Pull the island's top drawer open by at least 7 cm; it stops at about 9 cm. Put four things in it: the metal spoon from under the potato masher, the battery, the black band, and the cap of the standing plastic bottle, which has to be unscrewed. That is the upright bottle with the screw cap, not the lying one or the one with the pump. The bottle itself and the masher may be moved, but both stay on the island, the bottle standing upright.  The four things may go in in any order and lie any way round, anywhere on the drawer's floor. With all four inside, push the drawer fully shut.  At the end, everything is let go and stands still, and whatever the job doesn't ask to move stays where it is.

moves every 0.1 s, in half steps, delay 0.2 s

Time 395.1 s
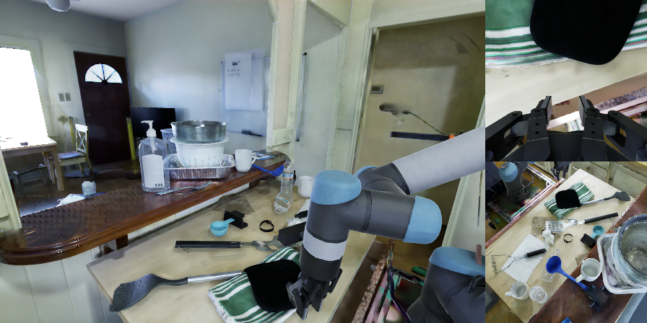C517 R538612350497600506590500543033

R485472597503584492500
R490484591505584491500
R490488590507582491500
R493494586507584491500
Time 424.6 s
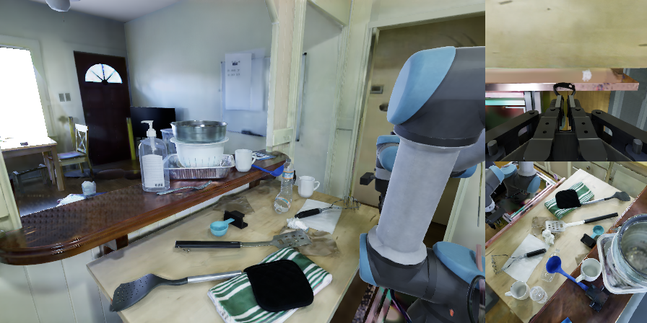C517 R633613439508599492565500576007

R506504497
hold
hold
R500514498500500500514
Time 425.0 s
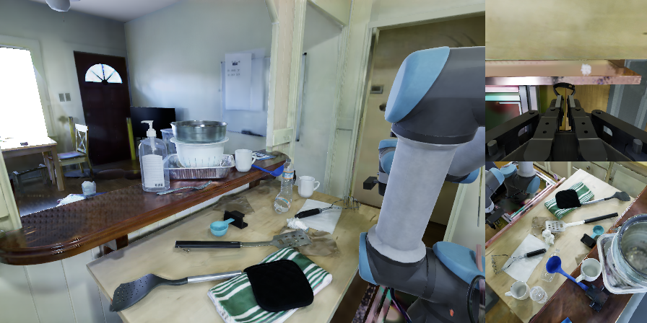C517 R637616438511599491565500576007

R498526500500500502508
R498550500500500502508
R496562501
R493572505505500507500
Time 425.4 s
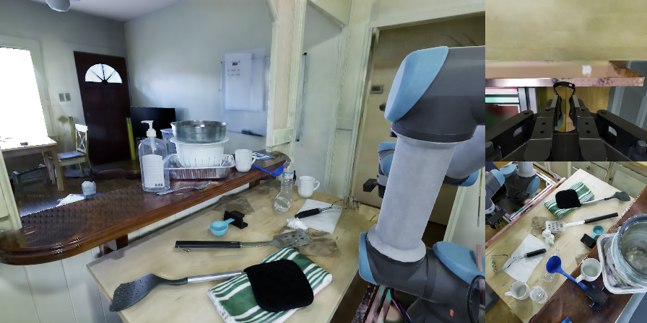C517 R636619438510599491565500576016

R489570509511500511500
R484564512518500520500
R482558514521500525500
R484548514521500525500
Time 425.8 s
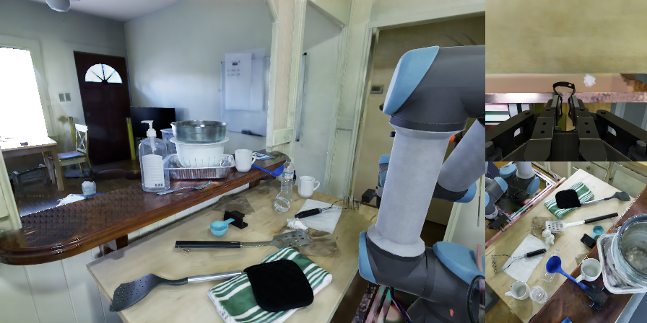C517 R635631439505600495565500576015

R484542512519500523500
R487536508516500518500
R489534507516500518500
R491534507514500516500
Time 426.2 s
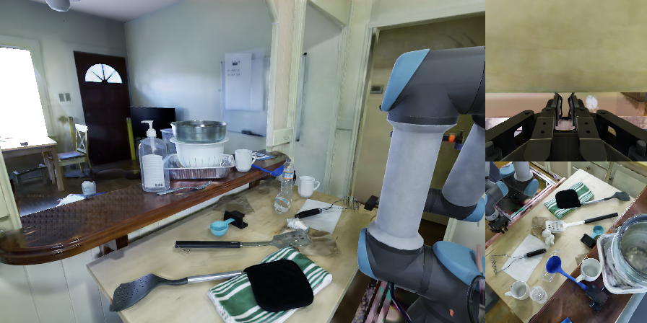C517 R632640441490599508565500576015

R491536505514500516500
R491536507514500518500
R491536507516500520500
R491528507516500518500
